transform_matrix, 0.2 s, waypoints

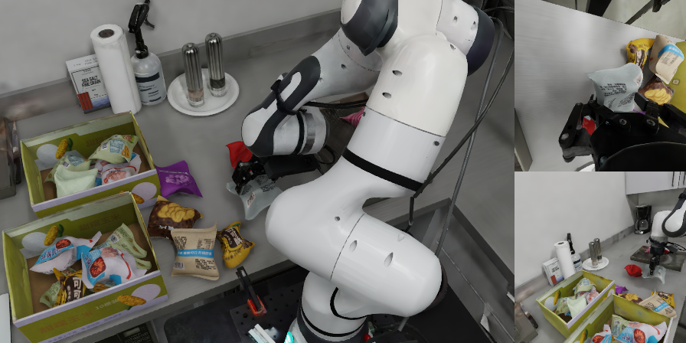R 438 -35 85, -2 32 -95, -6 95 32, 82. Camera -301 267 1103, 59 -25 -76, -40 -92 -1
matrix: -0.998 -0.056 -0.020 0.438 -0.059 0.947 0.317 -0.035 0.001 0.318 -0.948 0.085; gripper: 0.082

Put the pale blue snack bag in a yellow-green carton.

matrix: -0.998 -0.051 0.024 0.476 -0.043 0.960 0.276 0.014 -0.037 0.274 -0.961 0.122; gripper: 0.081
